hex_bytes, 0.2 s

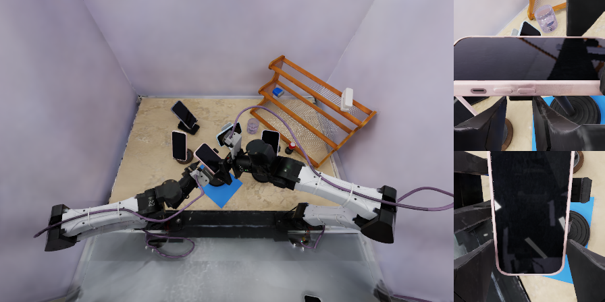R -18 616 271, -83 44 34, 48 25 84, 75. L -88 642 296, 57 11 82, 70 46 -55, 26. Camera 855, 0 88 48, 100 -1 0

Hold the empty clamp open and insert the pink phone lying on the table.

8018168368398018219E3800800800800800800FFF
